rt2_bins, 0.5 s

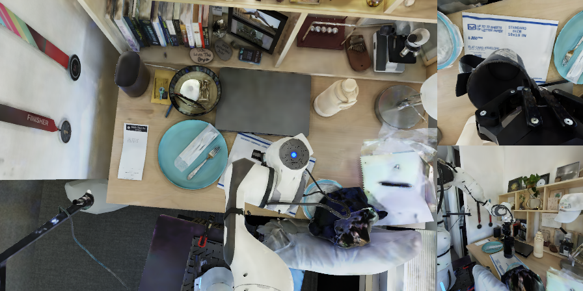R 477 -52 213, -1 2 -100, 8 100 2, 8. Camera 392 91 1285, 9 2 -100, 22 -97 0

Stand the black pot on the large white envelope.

0 122 139 111 128 129 129 254
